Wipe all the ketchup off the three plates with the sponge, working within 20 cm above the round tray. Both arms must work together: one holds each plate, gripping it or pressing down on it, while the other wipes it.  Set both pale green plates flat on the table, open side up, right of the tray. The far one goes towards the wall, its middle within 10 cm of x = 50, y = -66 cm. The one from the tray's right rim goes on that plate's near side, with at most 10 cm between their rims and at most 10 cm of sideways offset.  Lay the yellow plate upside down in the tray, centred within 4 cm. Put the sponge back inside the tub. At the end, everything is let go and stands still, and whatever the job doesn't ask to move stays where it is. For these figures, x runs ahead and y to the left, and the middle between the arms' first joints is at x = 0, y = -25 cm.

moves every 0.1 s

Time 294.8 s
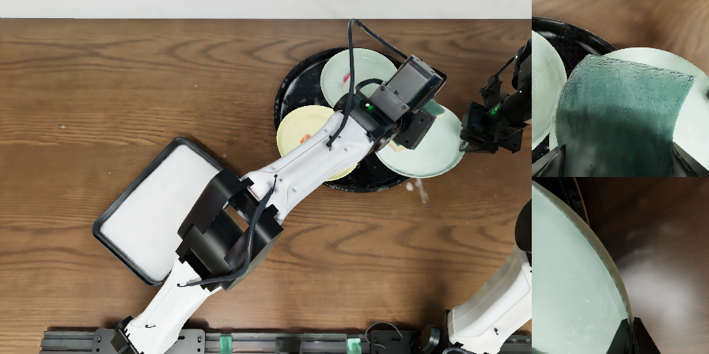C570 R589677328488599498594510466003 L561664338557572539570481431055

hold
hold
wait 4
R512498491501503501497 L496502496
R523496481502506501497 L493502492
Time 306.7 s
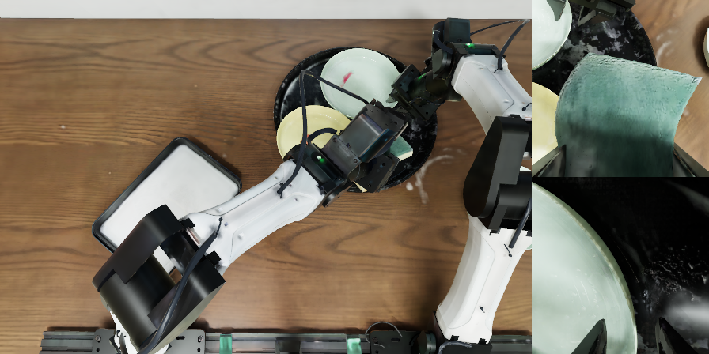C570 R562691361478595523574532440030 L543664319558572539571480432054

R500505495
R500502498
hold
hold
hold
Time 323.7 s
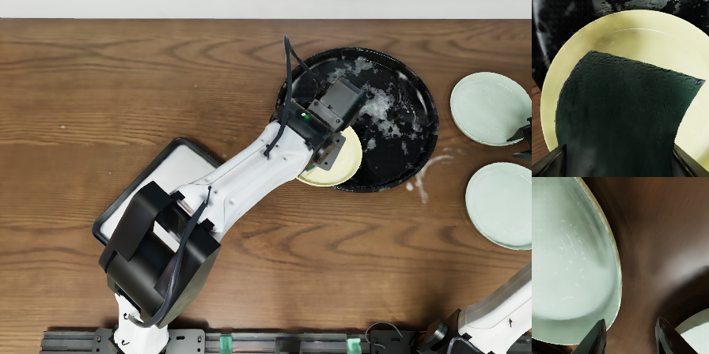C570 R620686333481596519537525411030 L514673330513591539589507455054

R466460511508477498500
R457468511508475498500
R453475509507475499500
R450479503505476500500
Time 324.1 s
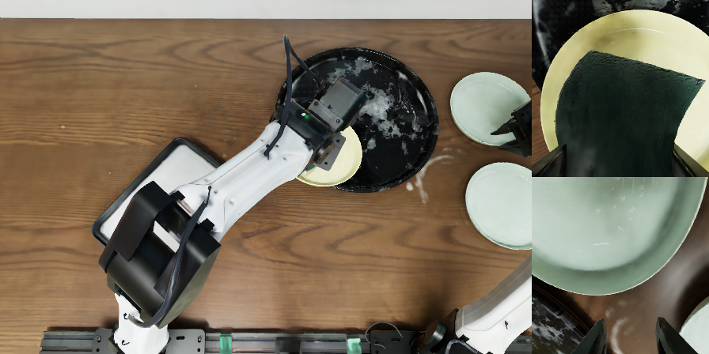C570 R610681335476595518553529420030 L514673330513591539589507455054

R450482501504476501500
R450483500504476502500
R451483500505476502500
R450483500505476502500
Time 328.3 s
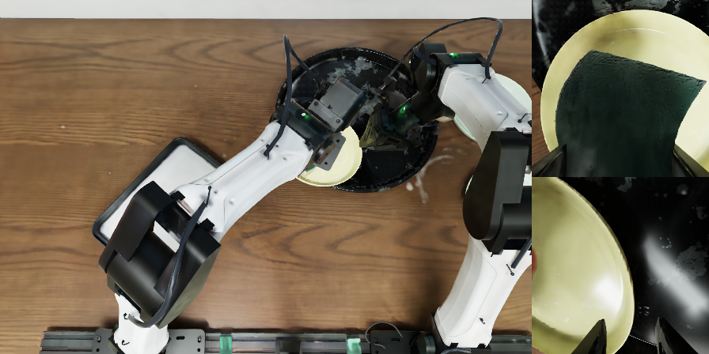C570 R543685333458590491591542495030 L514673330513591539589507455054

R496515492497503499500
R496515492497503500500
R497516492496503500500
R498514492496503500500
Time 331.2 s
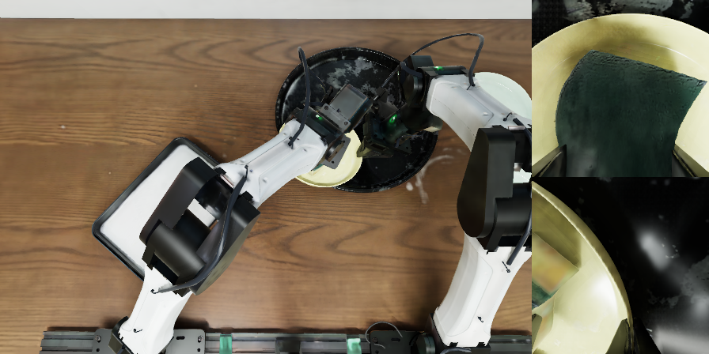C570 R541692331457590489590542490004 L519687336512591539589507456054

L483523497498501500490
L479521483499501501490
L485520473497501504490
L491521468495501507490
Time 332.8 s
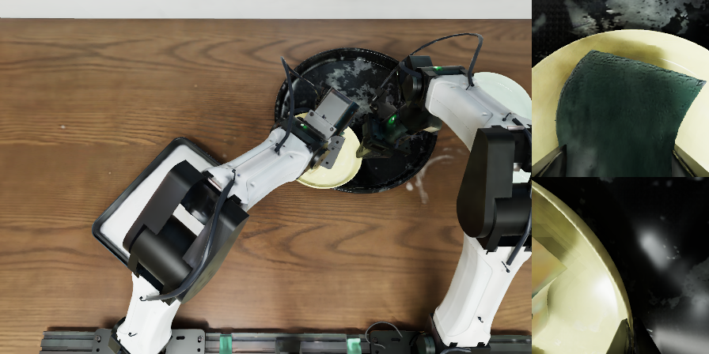C570 R540692330457590489590542491004 L518687336520588543589502455054

L500524476492499508490
L511525481489499508490
L513526493487500506490
L515526506488500503490
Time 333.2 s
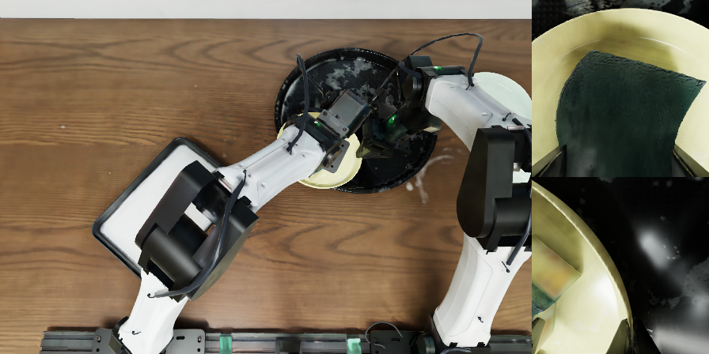C570 R540692330457590489590542491004 L519688334511592538590507457054

L507525511490500500490
L499524513492500498490
L492519501495501497490
L488514491498501498490
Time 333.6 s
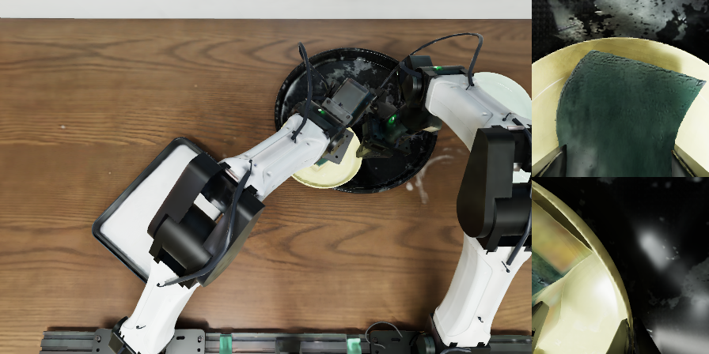C570 R541692330458590489590542490004 L522689338515591538590503457054

L491505487499501501490
L495495487498501504490
L499482494498501505490
L501467501500501505490
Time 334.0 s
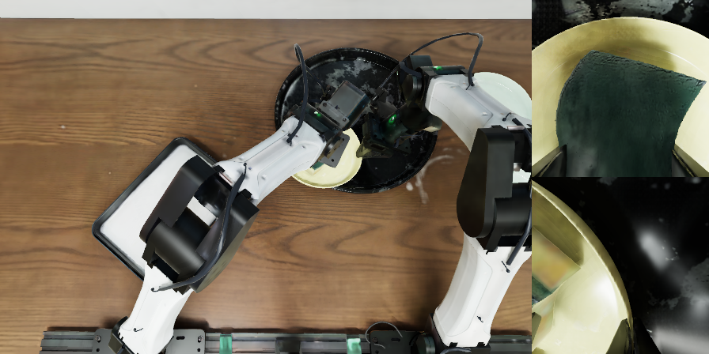C570 R541692330458590489591541490004 L519688336513592536590504457054

L505459507503502503490
R500496500 L507453511506502499490
R500494500 L505456508505502499490
R500493501 L502461505504502499490
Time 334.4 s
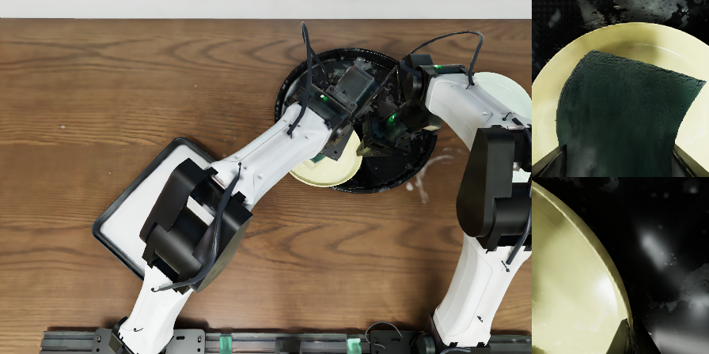C570 R541692331458590490591541491004 L518679336508594534590508457054

R498486501 L500453505506502497490
R498480501 L495447504506501497490
R498480501 L497452505506501497490
R498482502 L502462507506501496490
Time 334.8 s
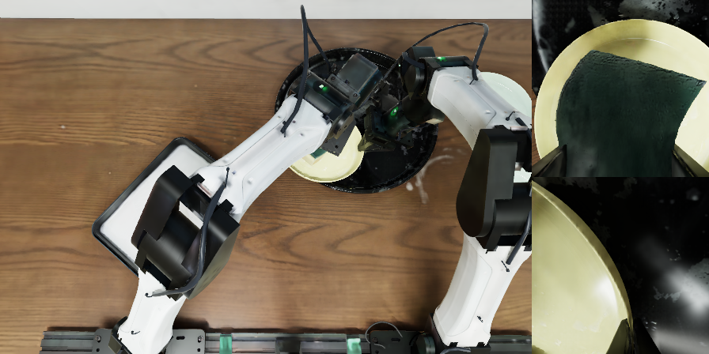C570 R541688333458590489591541491004 L517671335508594534589508456054

R498485500 L502475507505501497490
R498488499 L500483505503501498490
R498490498 L500483505503501498490
R499490498 L500483505503501498490
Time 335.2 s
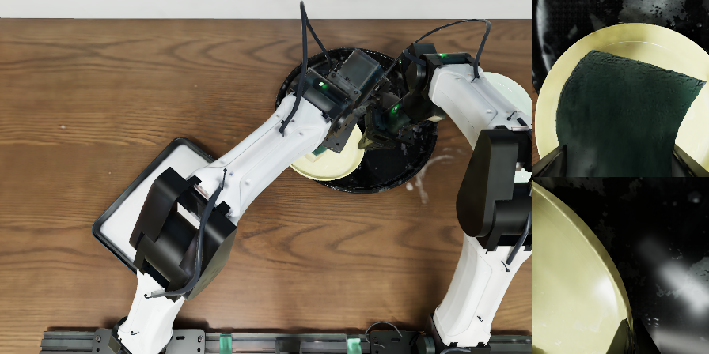C570 R541687333458590489591541491004 L518669335510593535589508455054

R499490498 L500484505503501498490
R498490498 L500487504503500498490
R498491498 L500492502
R499491500 L501497501
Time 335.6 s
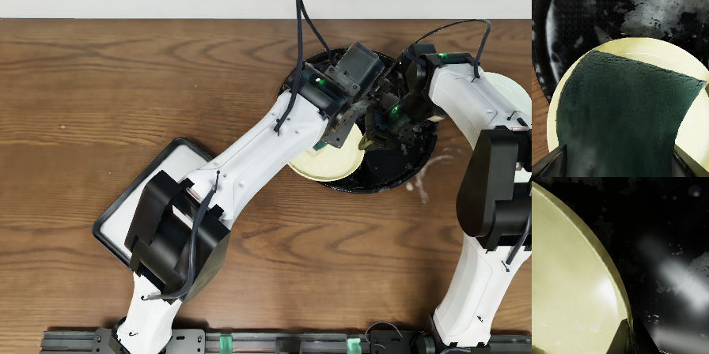C570 R541687332458590488591541490004 L518665336511592538589507455054

R499491500 L501500500
R498492501
R498492501
R499493501
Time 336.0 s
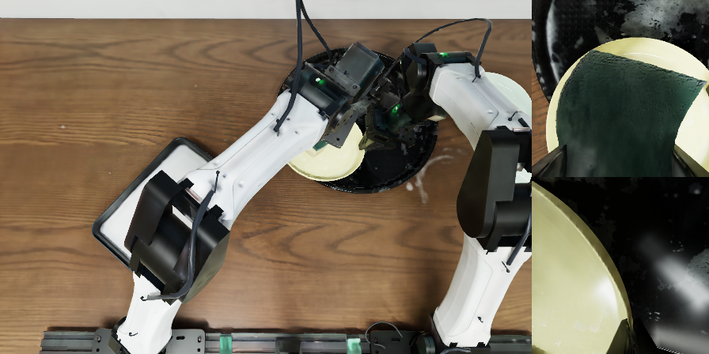C570 R541686332458590489591541491003 L518664336511592538589507455054

R499494501
R499497500
hold
hold
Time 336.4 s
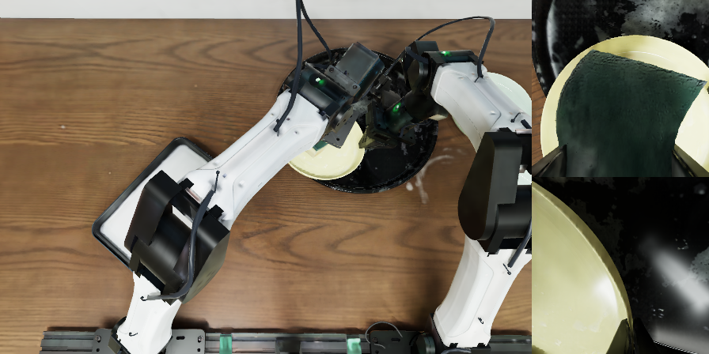C570 R540684333458590490591542491003 L518664336511592538589507455054

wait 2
L487501494
L473500488501500499490
R504499507505496494497 L460502480
R508497514510493487497 L454503479500501500490
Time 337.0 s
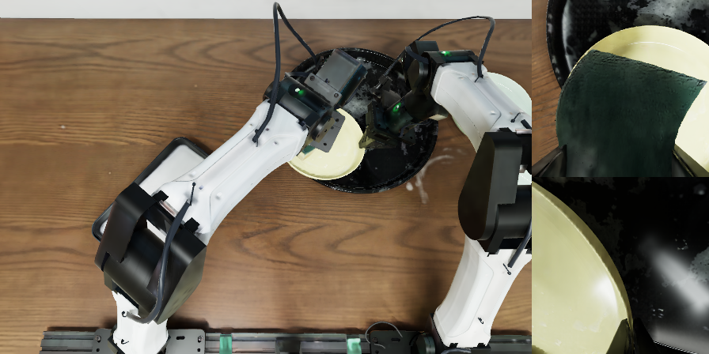C570 R541684333458590490591541491003 L512663334513590541590507456054

R512491520514491482497 L455508478499501499490
R513485523517489478497 L457514475498502500490
R514478524517488477497 L458517474497503500490
R515475524517488476497 L459519474497503499490
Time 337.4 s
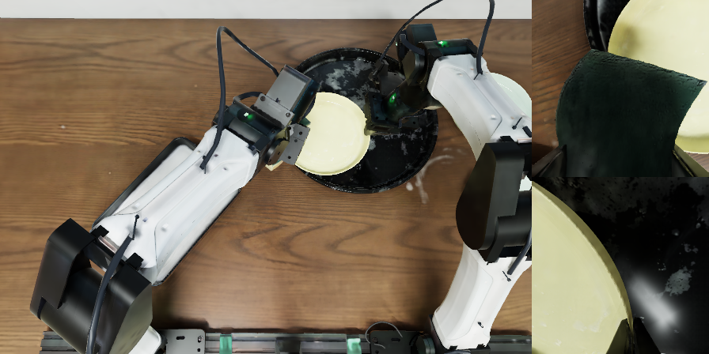C570 R543680338473596500596527504003 L498662330514588546591507458054

R515473523517489476497 L460519474497503499490
R515473521516489475497 L461519473496504499490
R514472521517489475497 L461519473496504499490
R513472522517489474497 L462519474497504498490
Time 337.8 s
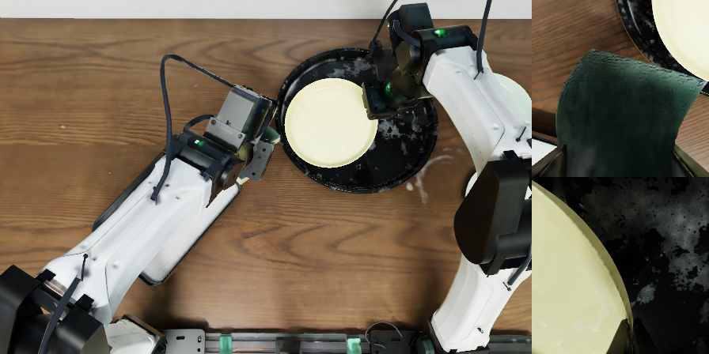C570 R545670345494599516598502520003 L482664323516587548591506459054

R513472521517490474497 L463520473497504498490
R512473521517490474497 L464521472497505498490
R512474519517490474497 L464521472496505498490
R512475517517490474497 L465521473496505498490
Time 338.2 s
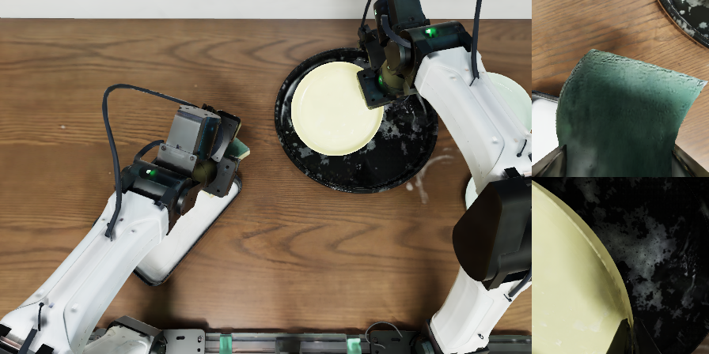C570 R546660352511593536593478529003 L468666317517585550592505460054

R511479512515491473497 L466520473497506497490
R512485508513492473497 L467521472497506497490
R511490506512492472497 L469522473497507497490
R511491505512493472497 L472524474497507496490
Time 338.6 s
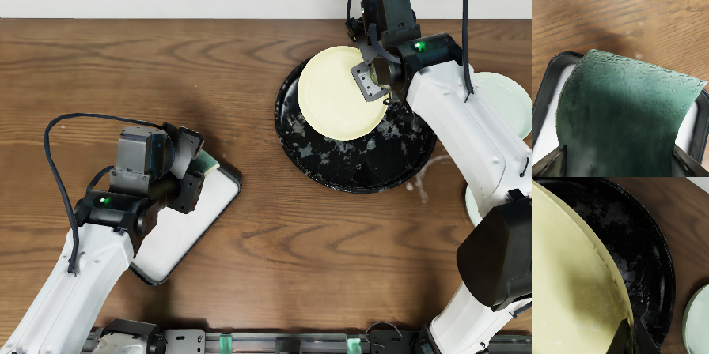C570 R546653357522582553584457532003 L455667312517584551592505462054

R511490503512493472497 L477531475497508496490
R510490502512493472497 L482537476497508496490
R509491501512494471497 L490544479497508495490
R509493499511494471497 L495549481496507495490
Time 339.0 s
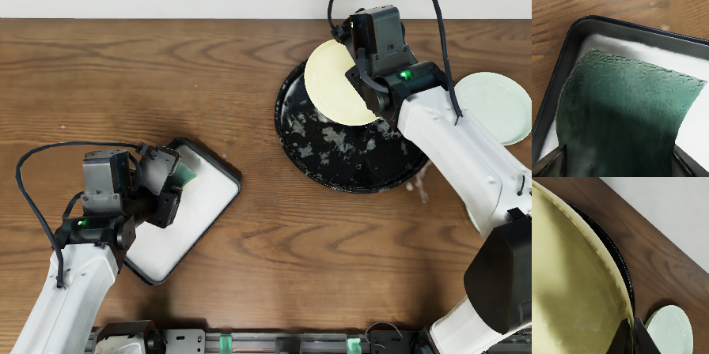C570 R545647361532561572568432528003 L444676308519582554592505461054

R508497498510494471497 L502550482495507495490
R509500496508495473497 L506550482493506496490
R509504494504498477497 L508541482492505496490
R507506494504498477497 L508532483492504496490
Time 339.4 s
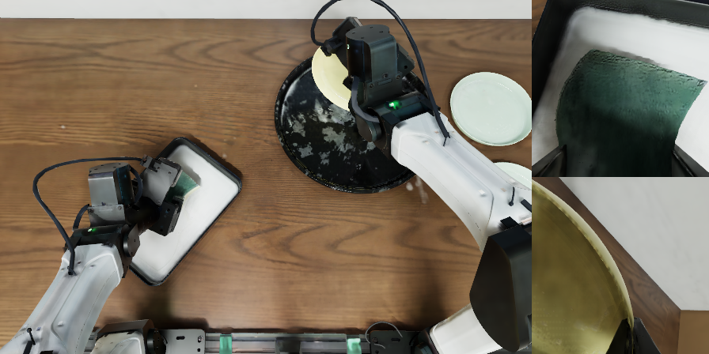C570 R545644363536543583550416522003 L444685307521582554591505458054

R505505495508497476497 L507528485493503496490
R504508494509495474497 L507523485494503496490
R505513492507495472497 L507521484493503496490
R505519493506496472497 L507518484493503496490
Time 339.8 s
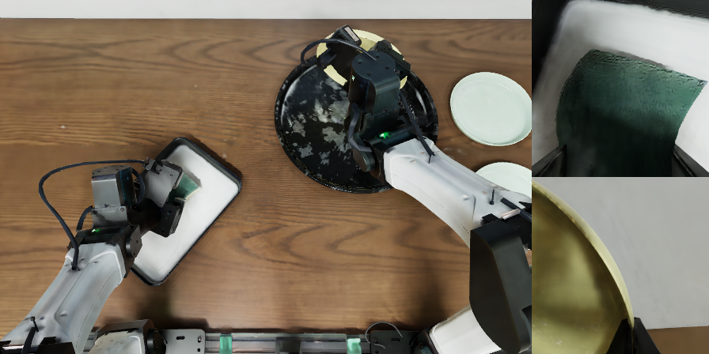C570 R545640364535521591535407508003 L444688307521582554591505458054

R503527494505496471497 L507517485494503496490
R502539495501497473497 L507516485494503495490
R501549496496497475497 L507516485493503495490
R500545498496497478497 L506513488494502496490
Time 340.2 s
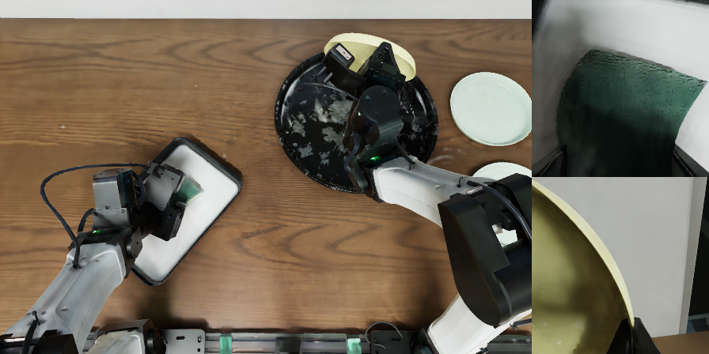C570 R545640363532498595515401492003 L444690305523583551590502457054

R500537499496498483497 L504507493497501498490
R500536499496498485497 L502504495
R502535498498498486497 L501503497
R504534498496499489497 L500502498
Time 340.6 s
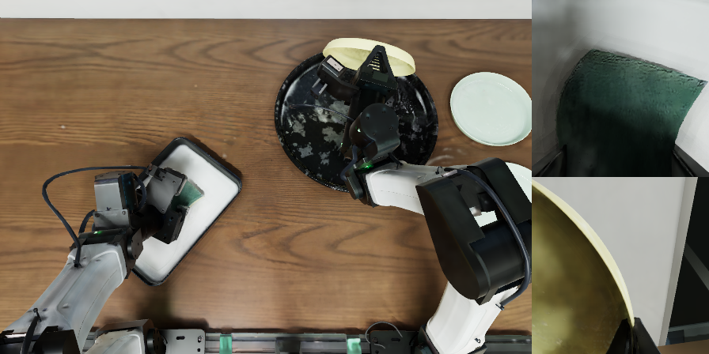C570 R542641363526487596503401486003 L445691304525583549590499456054

R506534499493501491497 L500502498
R507528499494502495497
R508525498495502497497
R508526498495502498497
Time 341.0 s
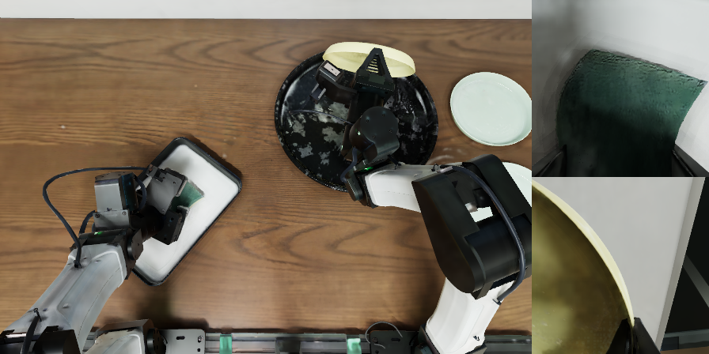C570 R542643363524487596497401487003 L445691303525583549590499456054

R509526498495503498497
R507522498495503498497
R505512499497502499497
R503504499
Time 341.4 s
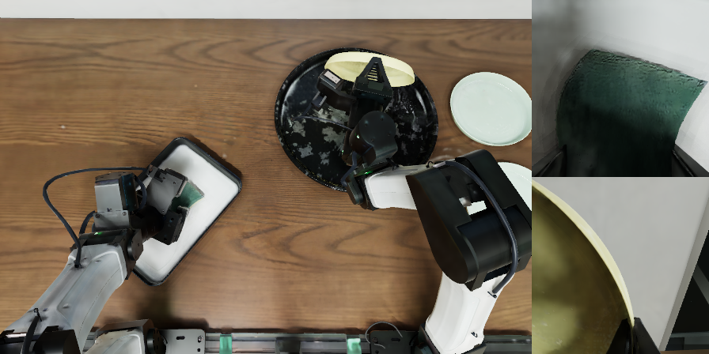C570 R543650363524491597495400492003 L445692303525583549590499456054

R503502499
R502501499
R502501500
hold
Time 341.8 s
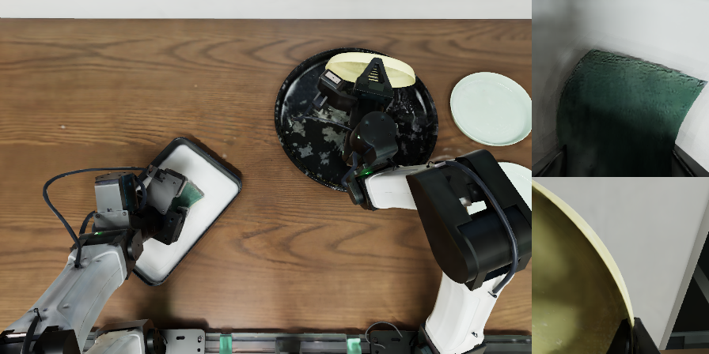C570 R543650362525491596495400492003 L445692303525583549590499456054

hold
hold
hold
hold
R499504499 L500500500500500500514
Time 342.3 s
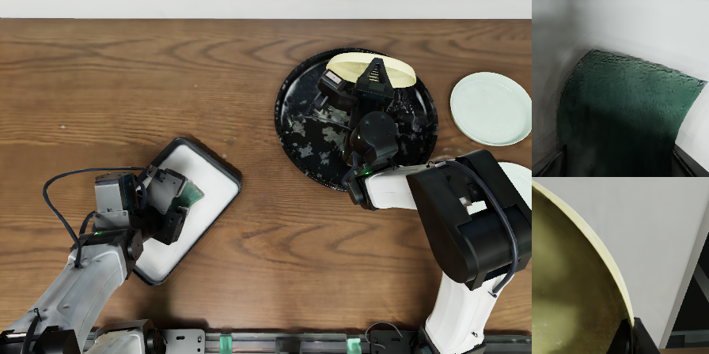C570 R544650362525491596495400492003 L445692303525583549590499456055

R499507499 L500500501500500500511
R498509494499500501514 L500500500500500500526
R496509490498500501508 L499499501500500500518
R492512479496500502516 L499494503500500500510
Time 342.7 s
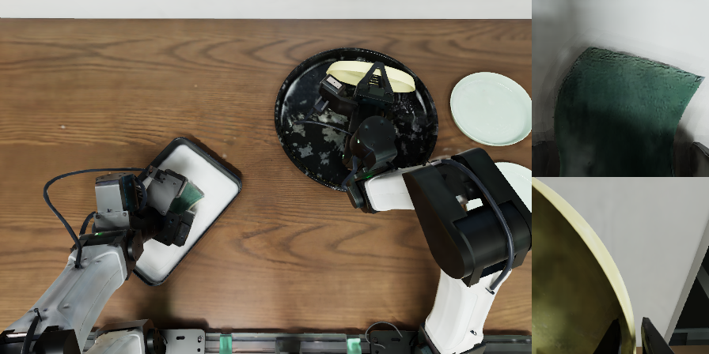C570 R545654361527493596494400494015 L445692303525584548590499456083

R489516469495500503509 L500489504
R487509472497499503505 L500487506
R487506473497499505512 L499472511504500500500
R489506473497500506512 L499460514505500501500
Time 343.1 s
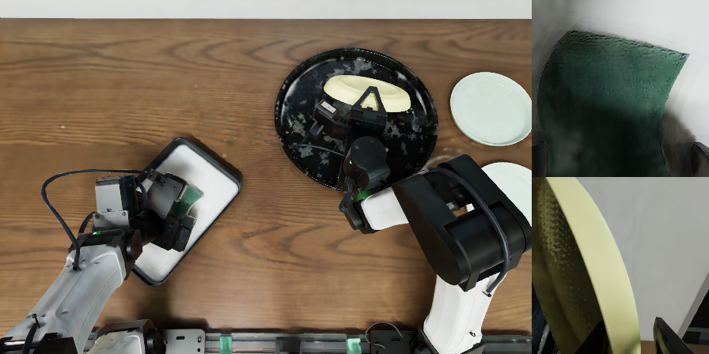C570 R543662353527501596493400503028 L446692300526586543590496456084

R487511470496499507506 L498451518507500501500
R488517474493500507511 L498445518508500501500
R490520478490500508511 L498443513507500501500
R490517481491500509506 L498442512508500501500
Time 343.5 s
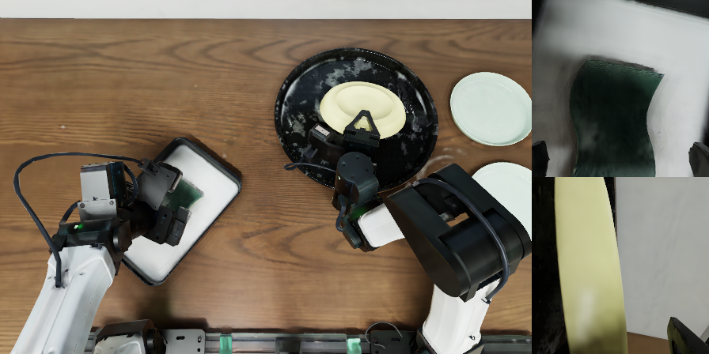C570 R541674343527518595495402519044 L445678300525587543590496456084

R491512486493500511506 L498456513508500501500
R491511490494500510505 L499471513507500500500
R491508494495500510505 L499483509505501500500
R490506496495500509500 L500485508504501500500
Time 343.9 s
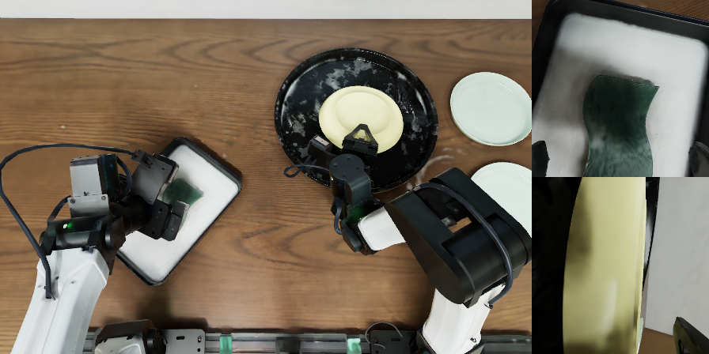C570 R542684339529532590500406533051 L445673302525585546590497456084

R489502499496499509500 L500485508504501500500
R486498503498498509500 L500485509504500500500
R484493505498498510505 L500488507504500500500
R484494503496497509505 L500493504
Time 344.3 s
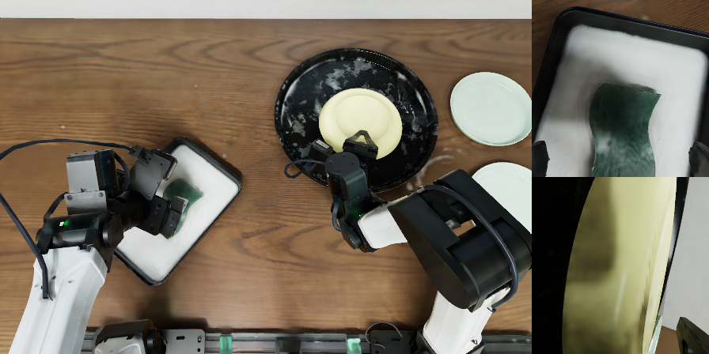C570 R542687338530539587503408540054 L445670303525584548590498456084

R484491499493497510505 L500496502
R483492496491497510500 L500497501
R483491494490497511500 L500498501
R482490493491497512500
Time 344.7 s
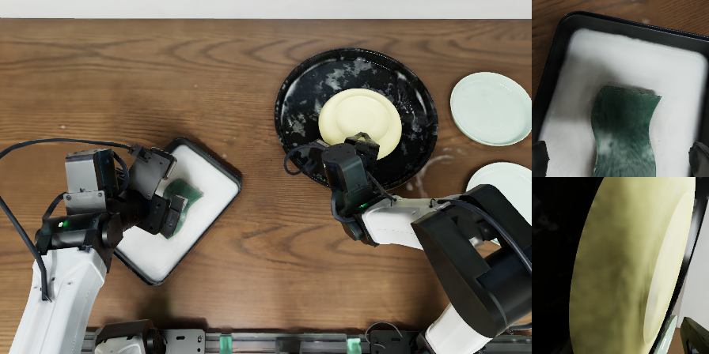C570 R542687335530553580507416553059 L445669304525584549590499456084

R480485490494497511500
R479479489496497511500
R477468487500497509500
R477458489504498509500
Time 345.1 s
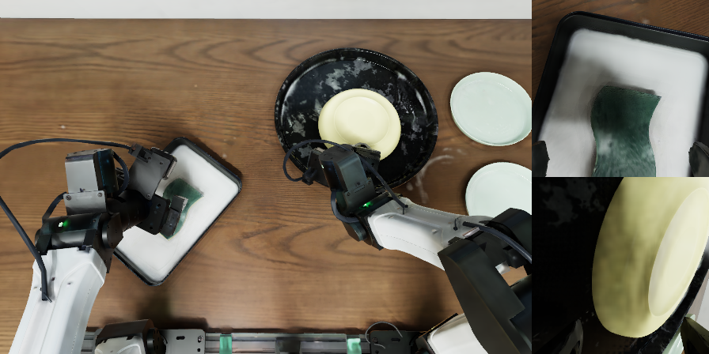C570 R540685328527562573510422562059 L445669304525584549590499456084

R478455492507498508500
R482460495506499507500
R485465497506500505500
R487468498506500505500
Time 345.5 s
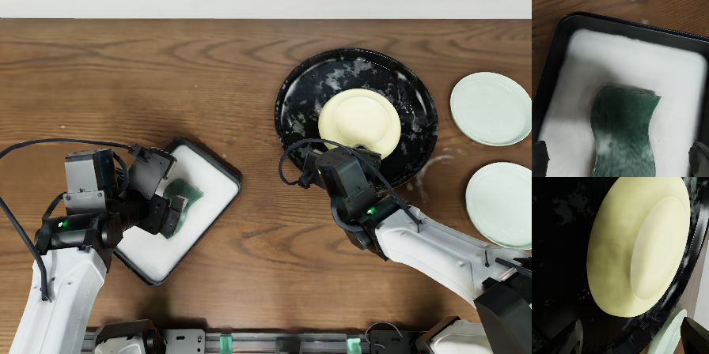C570 R537678324524563574511422562059 L445669304525584549590499456084

R487469499506500504500
R488471500506500504500
R488472501506500504500
R489473501505500504500
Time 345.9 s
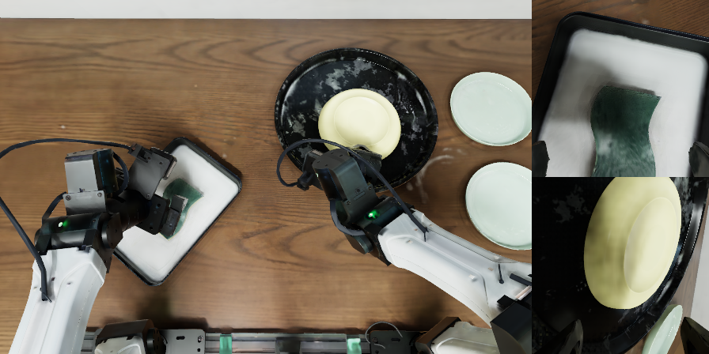C570 R536675322524562574511422562059 L445669304525584549590499456084

R489473501505500504500
R489473501506499504500
R489476502506499504500
R490479503505499504500
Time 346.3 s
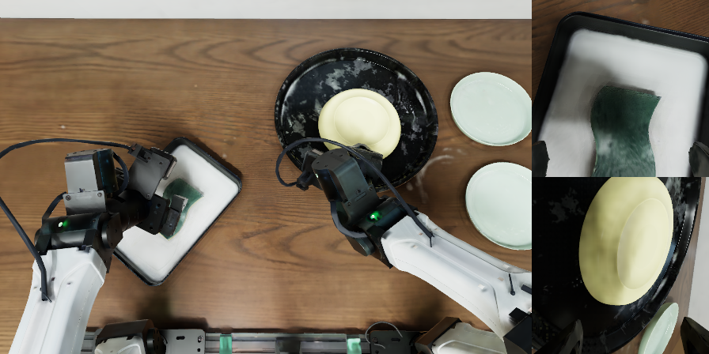C570 R536672321524562575512422561059 L445669304525584549590499456084

R491482503504500503500
R491482503504500504500
R490482504505499504500
R490483504505499504500
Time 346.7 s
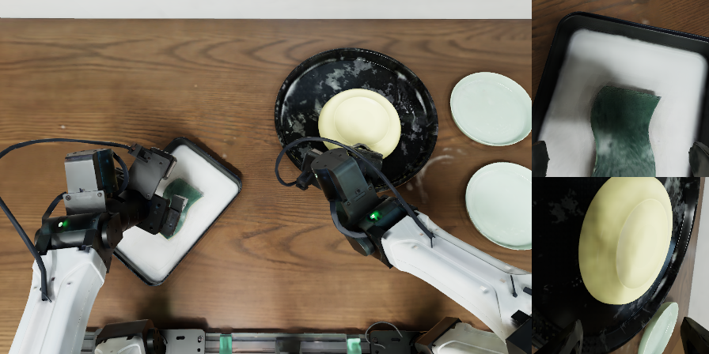C570 R535671321523561575512421560059 L445669304525584549590499456084

R492485503504499503500
R496490502502500502500
R498496501
hold
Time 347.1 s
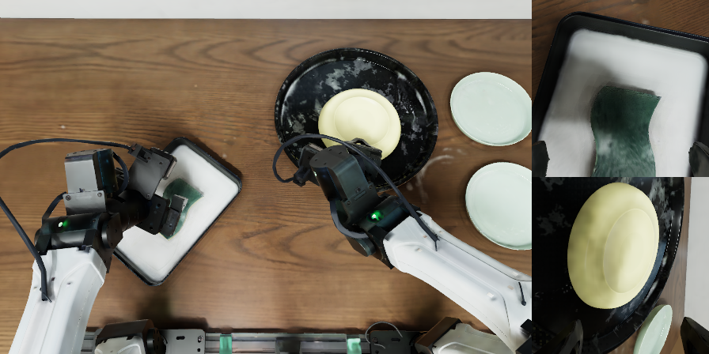C570 R534667322522560577514420558059 L445669304525584549590499456084

hold
hold
hold
hold
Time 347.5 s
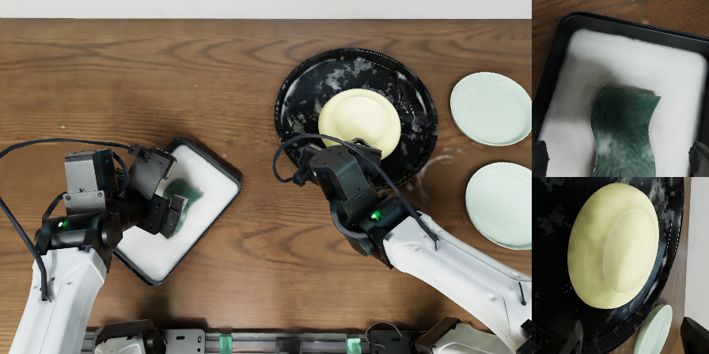C570 R533667322522560577514420558059 L445669304525584549590499456084

hold
hold
hold
hold
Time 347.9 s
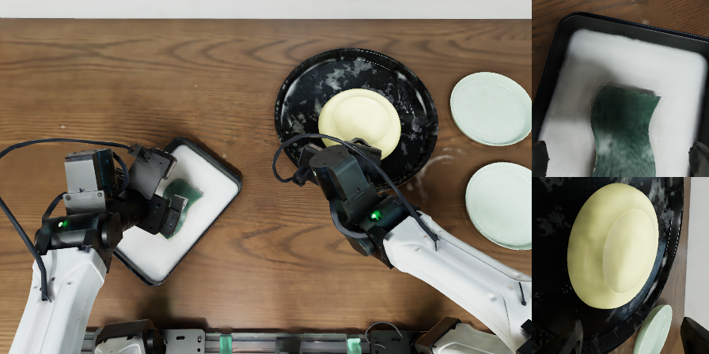C570 R533667322522560577514420558059 L445669304525584549590499456084

hold
hold
hold
hold
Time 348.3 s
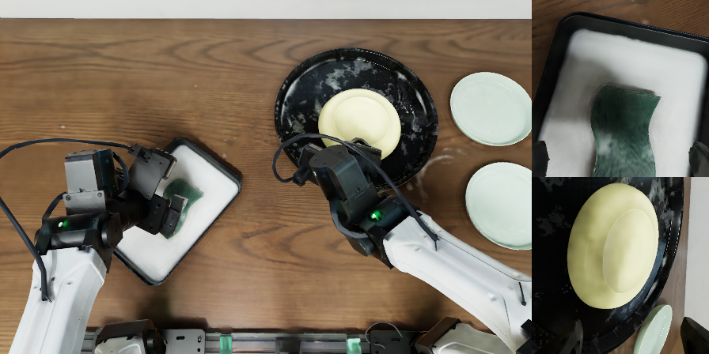C570 R533667322522560577514420558059 L445669304525584549590499456084

done
